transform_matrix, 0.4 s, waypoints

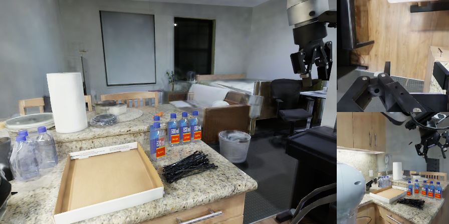R 314 -203 386, -14 -24 -96, 5 97 -25, 65. Camera 10 431 438, 87 -43 -25, -44 -90 -1
matrix: -0.989 0.050 -0.138 0.314 0.083 0.967 -0.241 -0.203 0.121 -0.250 -0.961 0.386; gripper: 0.065

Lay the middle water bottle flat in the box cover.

matrix: -0.955 0.165 0.247 0.462 0.107 0.966 -0.234 -0.132 -0.277 -0.197 -0.940 0.328; gripper: 0.048
